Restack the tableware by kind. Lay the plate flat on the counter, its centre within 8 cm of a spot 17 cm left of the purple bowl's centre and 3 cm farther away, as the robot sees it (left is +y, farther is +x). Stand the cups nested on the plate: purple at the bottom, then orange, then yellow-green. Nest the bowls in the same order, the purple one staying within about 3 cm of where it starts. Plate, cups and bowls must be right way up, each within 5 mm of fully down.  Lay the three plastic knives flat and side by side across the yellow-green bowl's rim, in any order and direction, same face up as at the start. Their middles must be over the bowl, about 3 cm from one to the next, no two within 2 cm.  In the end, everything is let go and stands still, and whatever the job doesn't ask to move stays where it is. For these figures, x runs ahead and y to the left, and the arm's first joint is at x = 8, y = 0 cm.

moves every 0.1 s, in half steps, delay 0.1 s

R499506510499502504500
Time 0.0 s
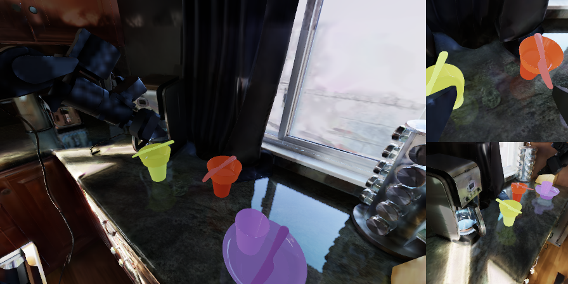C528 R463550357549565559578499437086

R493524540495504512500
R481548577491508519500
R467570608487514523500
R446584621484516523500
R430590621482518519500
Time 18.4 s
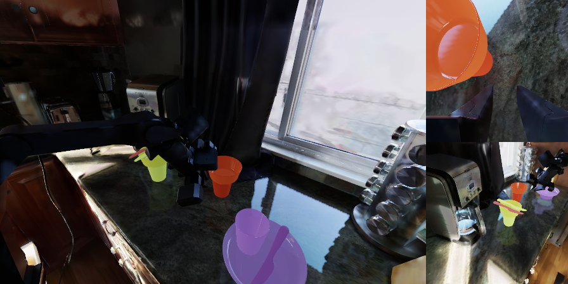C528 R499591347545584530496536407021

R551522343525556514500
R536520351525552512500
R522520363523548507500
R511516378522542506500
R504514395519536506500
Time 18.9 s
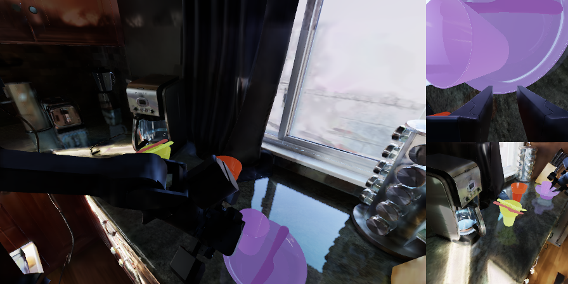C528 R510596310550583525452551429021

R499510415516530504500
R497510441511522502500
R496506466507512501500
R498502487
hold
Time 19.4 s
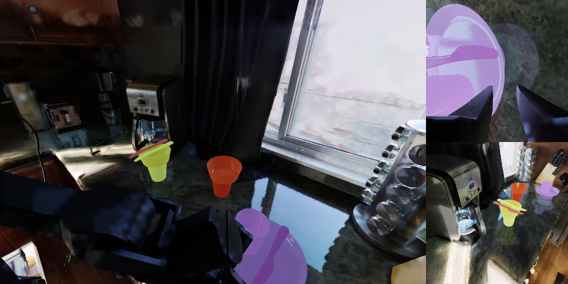C528 R509598293553581523438556446021

hold
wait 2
R506508505
R515516511
R518522513500498500500
R516522509
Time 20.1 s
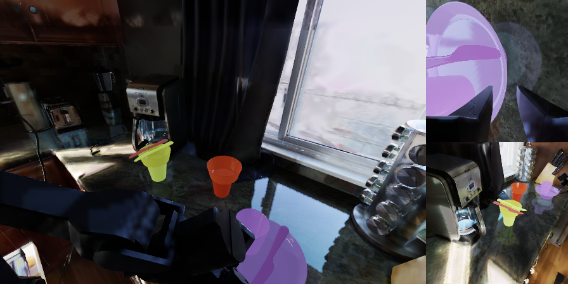C528 R511600295553581524438557445021

R515522508
R515520508
R513518506
R509514502
R504508501
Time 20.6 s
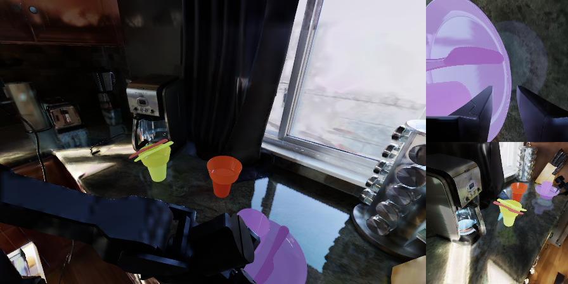C528 R515605297553581524439557445021

R501504501500500500488
R501502501500500500488
hold
hold
hold
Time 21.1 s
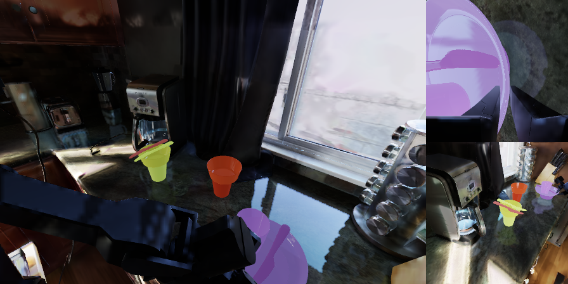C528 R515605297553581524439557445009

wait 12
R499500499500500500491
R500500500500500500491
hold
hold
hold
R500496500
R500492500
R500480500
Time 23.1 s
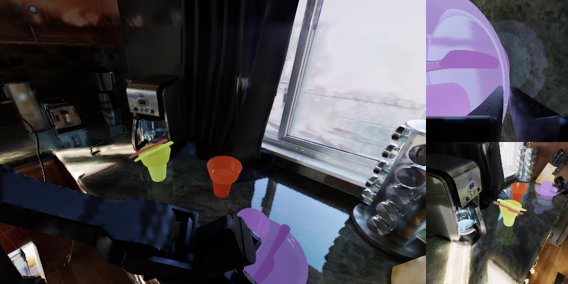C528 R515605297553581524438556445003

R500472500
R501472499
R500472500
R500470500
R500470500
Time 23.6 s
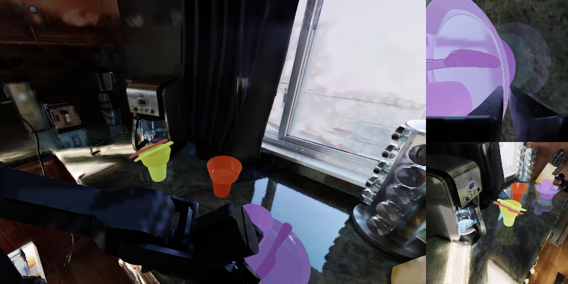C528 R515600297553582524438556445003

R500482500
R500494500
hold
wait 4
R495498509
R476498529500504500497
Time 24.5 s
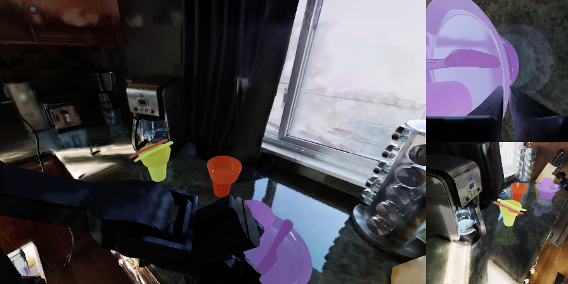C528 R515597297553581524438556445003

R453500555499508501497
R428502573499512504497
R409504579499514501497
R394508574500516500497
R390512562501516496497
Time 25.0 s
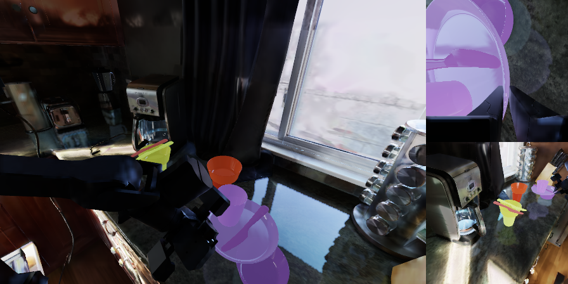C528 R498597313554582518433555449003

R395514547503516494497
R404516534505516491497
R419514521507514490497
R440514510505510491497
R466508504503506494497
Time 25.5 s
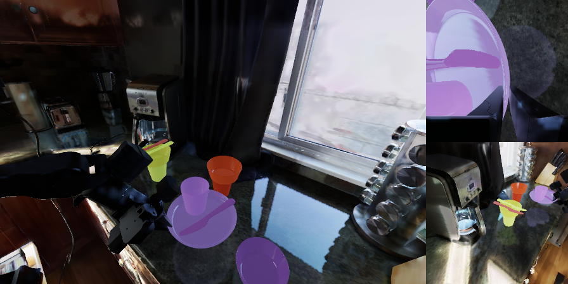C528 R474600322561578513432561459003

R489504501
hold
hold
hold
hold
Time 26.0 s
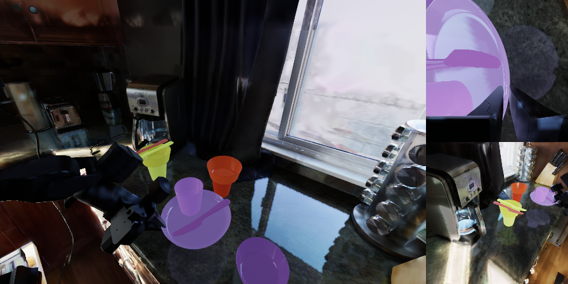C528 R472601322563577512432562461003

R499510501
R500524500501500501497
R500530500
R500530500503500500497
R500530500
R501518501
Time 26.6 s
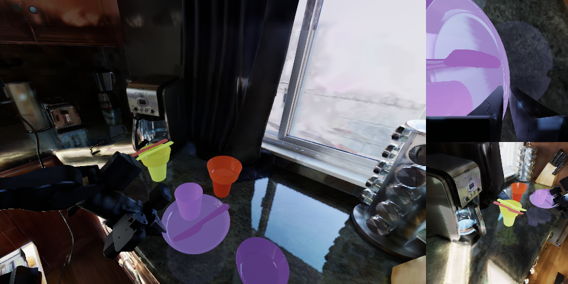C528 R471607322563577513432563462003

R501518501
R501524501501500499497
R500532500
R500530500503500500497
R499530501
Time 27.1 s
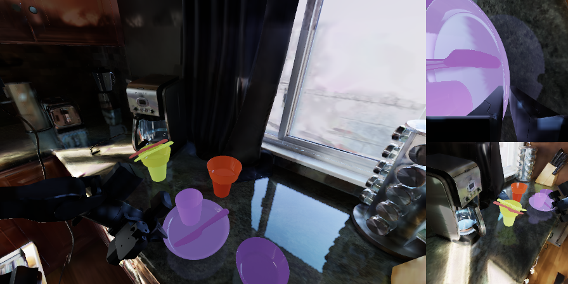C528 R471613322564576514433564462003

R500520500
R500514500
R501514499
R501516499
R500510500
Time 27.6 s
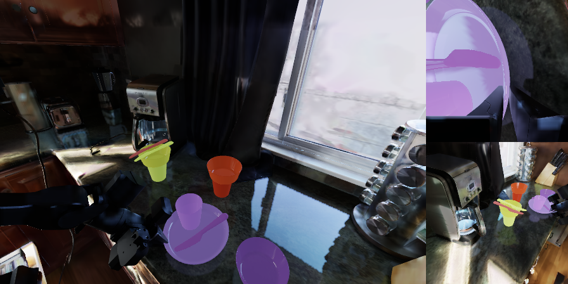C528 R471617322564576515433564463003

R501504501
hold
R499504499500500500514
R499502499500500500511
R499504499500500500510
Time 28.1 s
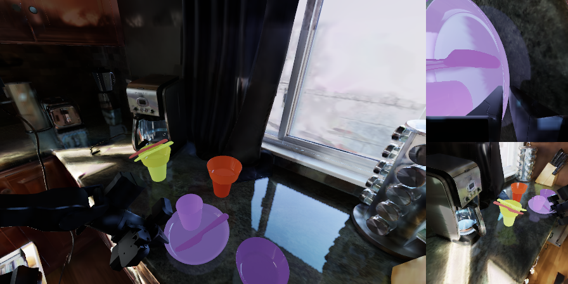C528 R471618323564575515433564463012

hold
hold
hold
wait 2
R500488500
R500476500
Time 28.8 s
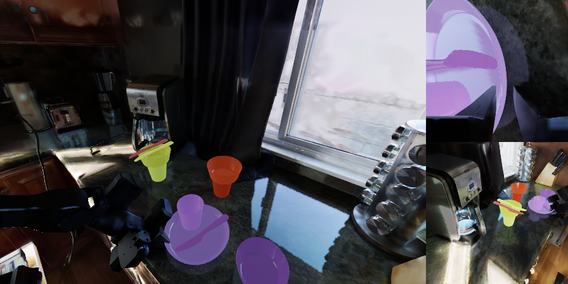C528 R471618322564575515433564463015

R499468501
R500478500
R500476500500500500505
R500472500500500500505
R500470500
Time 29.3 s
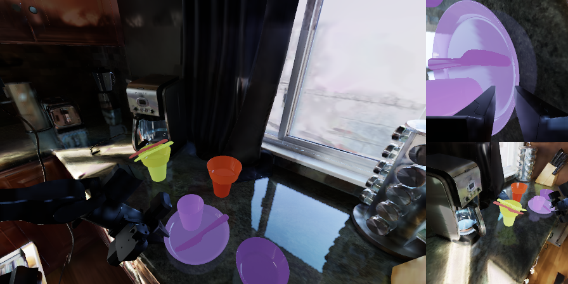C528 R471612323564575515433564463018

R500474500
R500472500
R500470500
R500470500
R499472499
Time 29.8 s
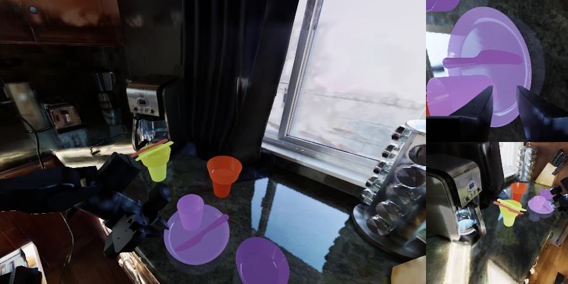C528 R471605323564575515433564463020

R499484499
R500494500
hold
hold
R503496503499498499500
R510490509496492499500
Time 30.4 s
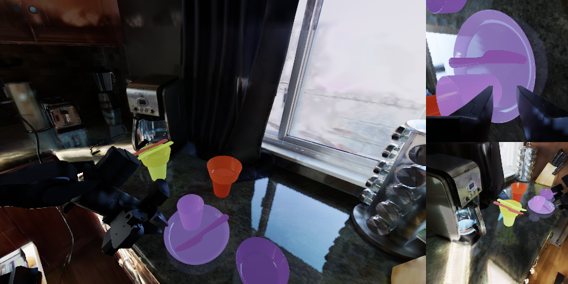C528 R471602322564575515433564463020

R519482518490486496500
R528474526484478494500
R537466534478472491500
R544462540477466490500
R552460547473462488500
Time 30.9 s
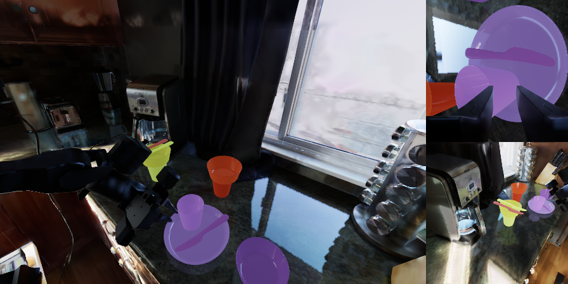C528 R478596328565574517444562445020

R556462551471460487500
R559462554470458486500
R559466554468458484500
R560470552468460484500
R558474553470460483500
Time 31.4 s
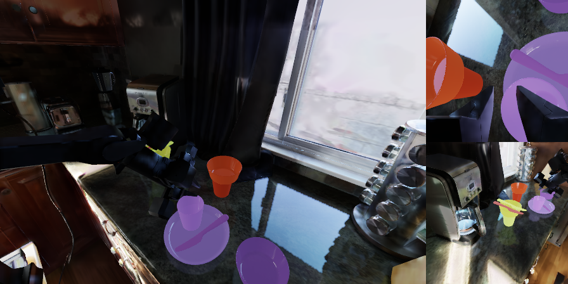C528 R495587343566572523479546414020

R556476551472462483500
R550484546472466486500
R544488538477472487500
R535492532480476490500
R527496524485482492500
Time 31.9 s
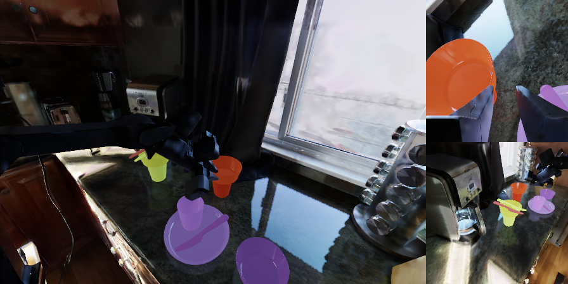C528 R506583353567570527508529405020

R516498515491490495500
R506500505
hold
hold
hold
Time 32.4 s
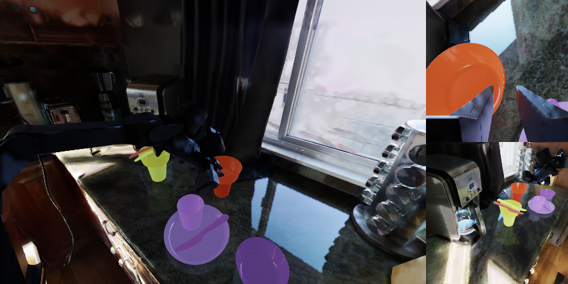C528 R509583355567569528515524404020

hold
R509508502
R516516506
R520520508
R513514504
R512510505
R513512506
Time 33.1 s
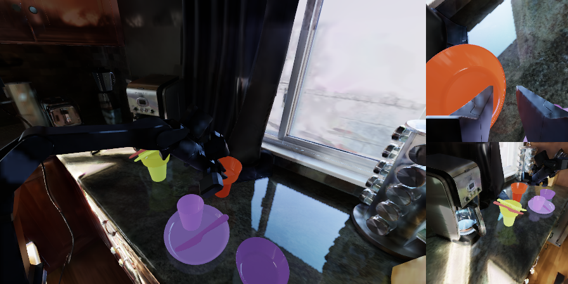C528 R512586357567569528515524404020

R514514505
R513512504
R512510505
R507510504
R506508503
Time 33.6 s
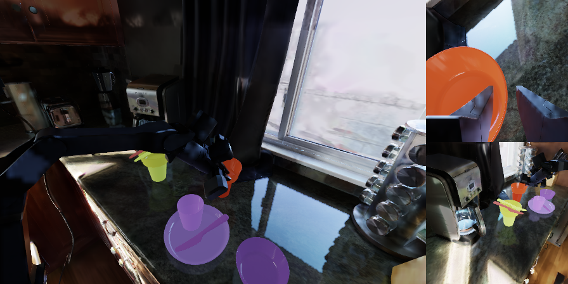C528 R515589358567569528515524404020

R504504501500500500489
R503502500500500500489
hold
hold
hold
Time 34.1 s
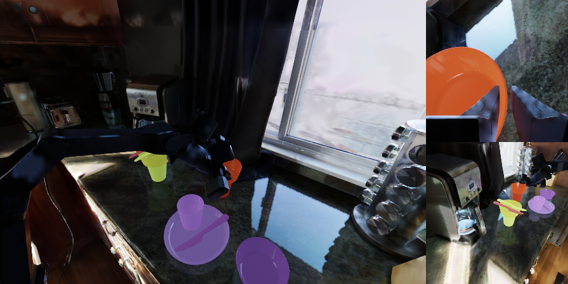C528 R515590358567569528515524404009

hold
hold
hold
R499500501500500500492
R500498500500500500492
hold
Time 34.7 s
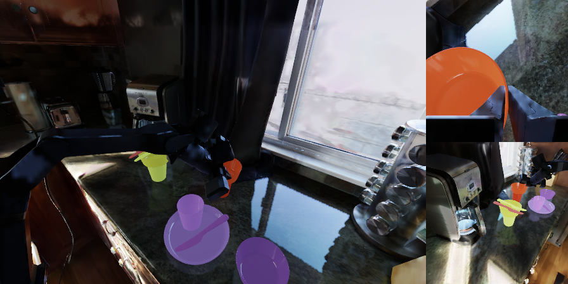C528 R515590358567569528515524404001

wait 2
R500496500
R500492500
R500482500
R500474500
R500468500
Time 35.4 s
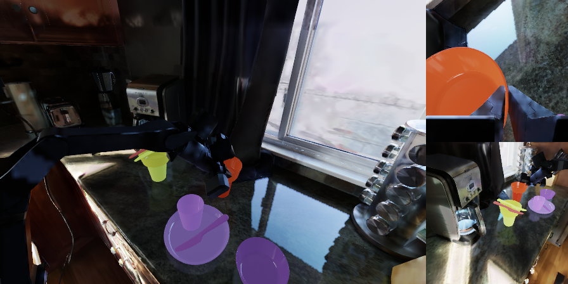C528 R515587358567569528515524404001

R499476499
R499490499
hold
hold
hold
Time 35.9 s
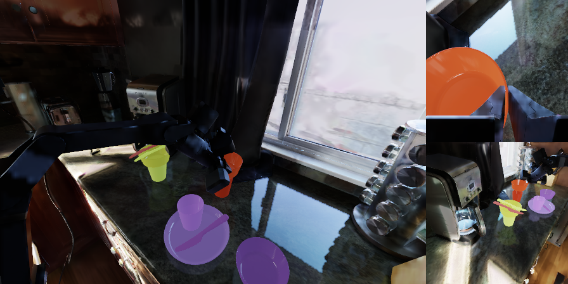C528 R515584358566569528515524404001

hold
R508502483500504500499
R528510439500514500499
R550518377500528503499
R560526327500540503499
R552532298500546503499
R535532293499546501499
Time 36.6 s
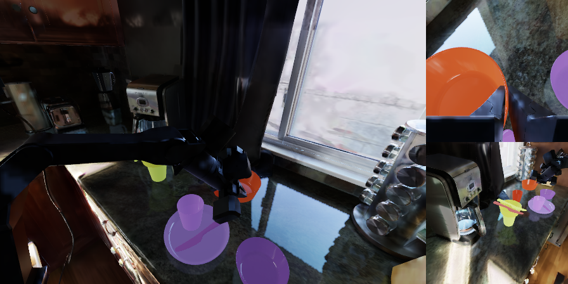C528 R525588331570570513494524403001

R514532307499542501499
R500526346501534501499
R496516404501522501499
R497504462500510500499
R500500494
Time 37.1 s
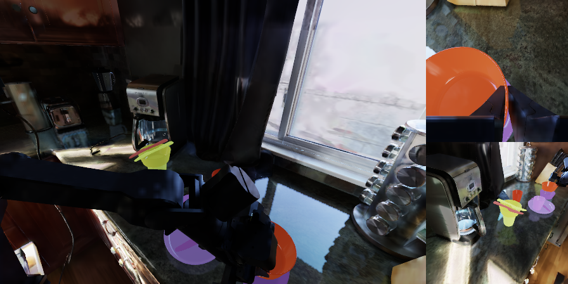C528 R527594294570571492466523409001

hold
hold
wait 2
R501512499500500497499
R501524499501500496499
R500524500
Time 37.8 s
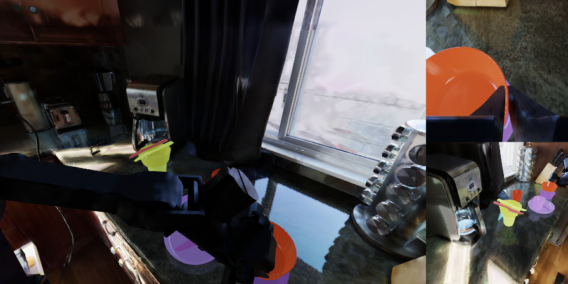C528 R527595294571570492466524409001

R501524501
R501526501
R501532501
R500530500
R500528500
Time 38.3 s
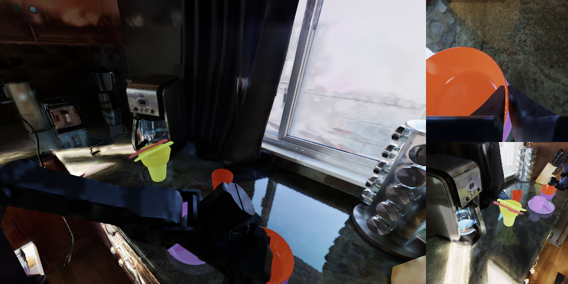C528 R527601294571570492466524409001

R501522501
R500522503
R500520500
R499520501
R500512500
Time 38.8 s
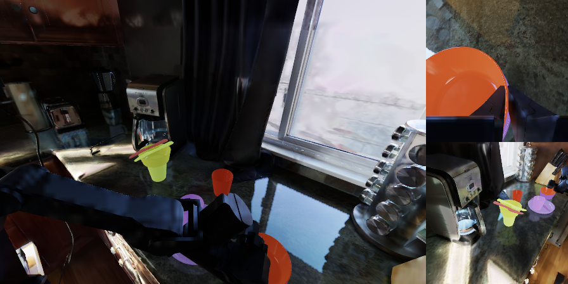C528 R527607294571570492466524409001

R500508500
R500508500
R499508501
R499506501
R499506501500498500514
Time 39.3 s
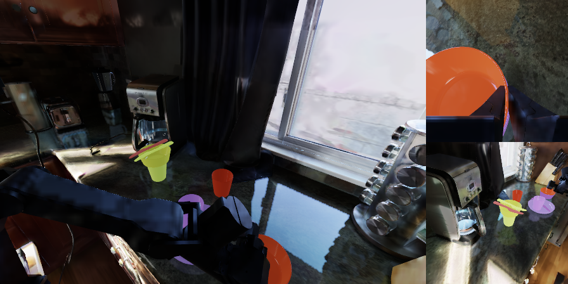C528 R528608294572569492466525409001

R499506501500498500514
R499506501500500500512
R499504501
hold
hold
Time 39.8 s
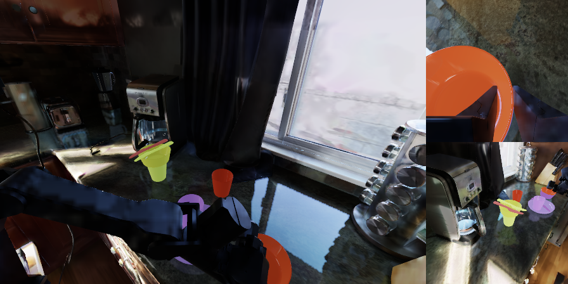C528 R528608294572569493467525409013

hold
R499490501
R499476501
R500468500
R501472499
R501480499501500499506
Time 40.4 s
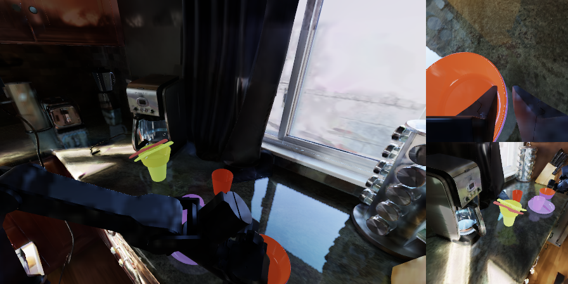C528 R527605294572569493467525409013

R501482499501500499506
R501486499
R501492499
R501494499
R501494499
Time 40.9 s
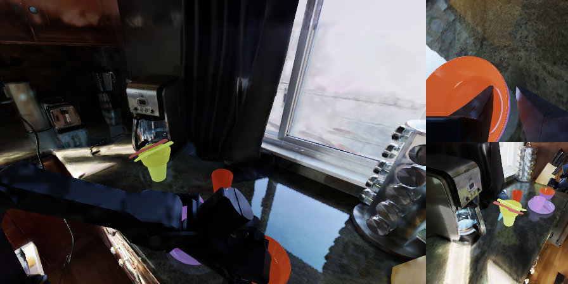C528 R527603294572569493467525409020

R501494499
R501496499
R500496497
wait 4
R498498514499498501500
R492492547500488503500
R479484597500474506500
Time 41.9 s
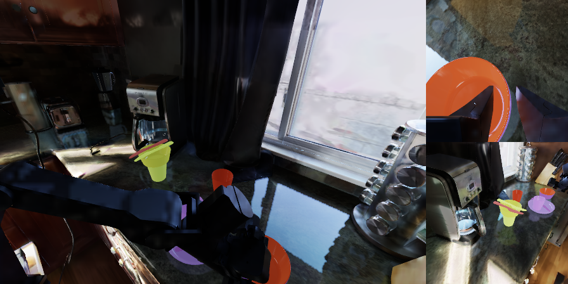C528 R527602296572570494468525408020

R462476639500464508500
R440470673501454511500
R414464692501446511500
R384462695499440513500
R357462686498438514500
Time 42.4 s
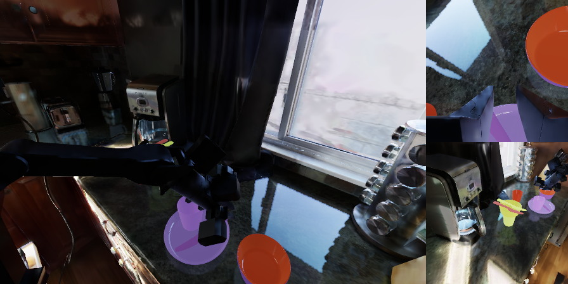C528 R513595335563575520501524403020

R338460669498438514500
R328460644496440513500
R328462614495442512500
R340466584493450510500
R360472559495458509500
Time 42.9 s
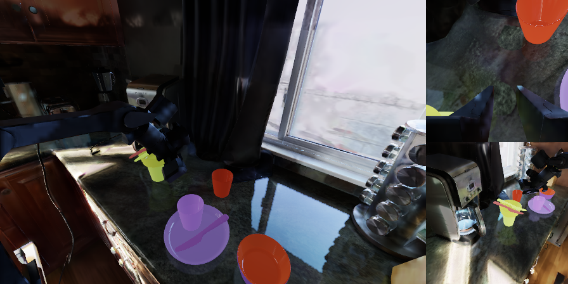C528 R472585371536582544547524415020

R395478534497468506500
R436488517499480504500
R476494505499492501500
R496498502
hold
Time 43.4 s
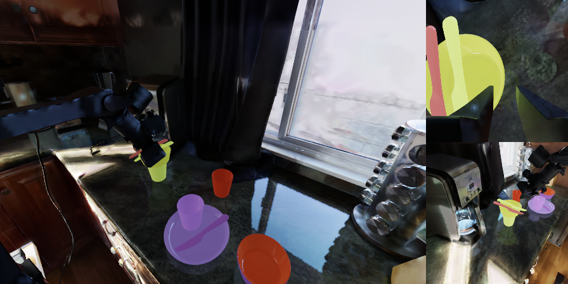C528 R454581378524584548562525425020

hold
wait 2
R503512506
R506522511
R506526514
R503516508
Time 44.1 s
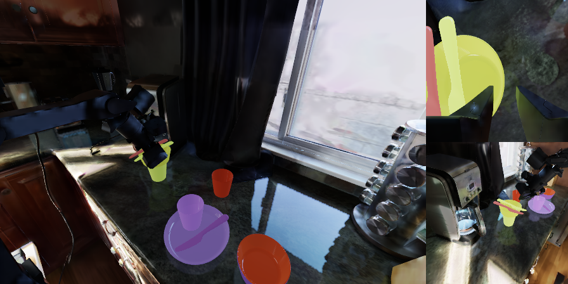C528 R455584379524585548562525425020

R505514510
R506518511
R506522514
R505518510
R503512508
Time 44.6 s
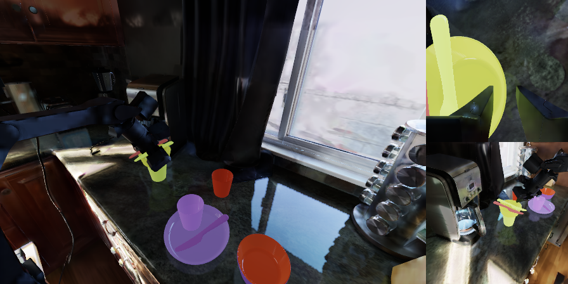C528 R456588382524585548562524425020

R504508504
R501504501500502500489
R500502500500500500489
hold
hold
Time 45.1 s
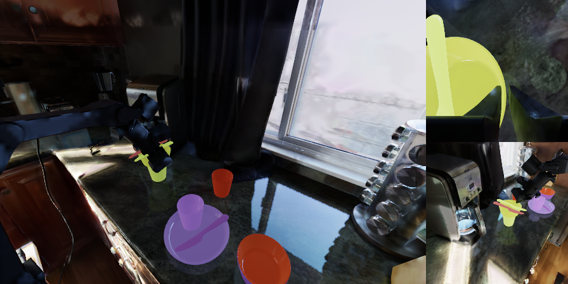C528 R457590383524585547562524425008

hold
hold
hold
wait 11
R500500500500500500492
R499500499500500500492
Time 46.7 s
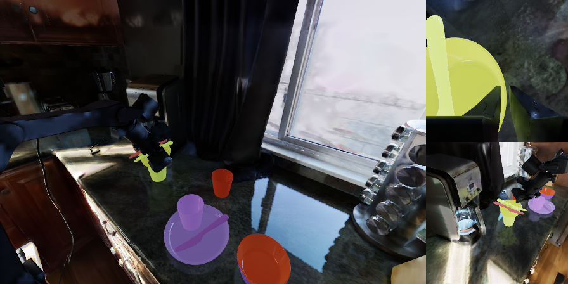C528 R457590383524585548562524425004

hold
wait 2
R500496500
R500492500
R500480500
R500472500
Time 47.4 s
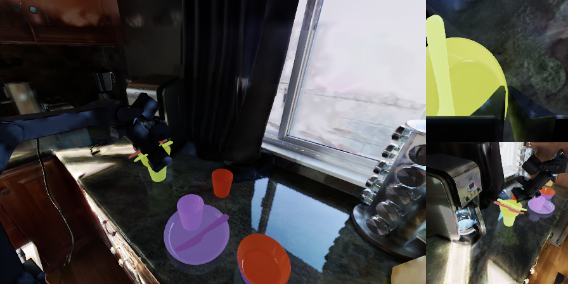C528 R457589383524585547562524425000

R500472500
R500474500
R500472500
R500474500
R499486499
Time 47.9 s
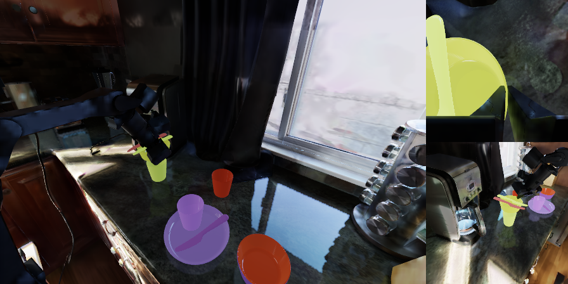C528 R457582383524585547562524425000

hold
hold
hold
R510500498500502500500
R535502489500508500500
R574504473500516500500
